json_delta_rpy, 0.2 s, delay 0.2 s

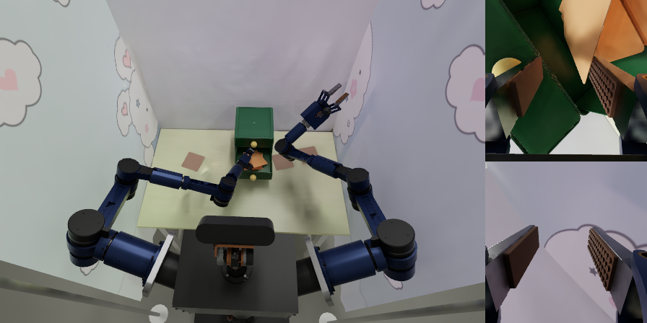R 654 -381 475, 45 -69 57, -20 -70 -69, 46. L 548 -10 156, 79 -21 -58, -39 56 -73, 43. Camera -187 -29 1282, 52 3 -85, 4 -100 -1

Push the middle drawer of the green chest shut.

{"right": {"grip": 0.60}, "left": {"position": {"x": -6.9, "y": 1.8, "z": 5.5}, "grip": 0.61}}
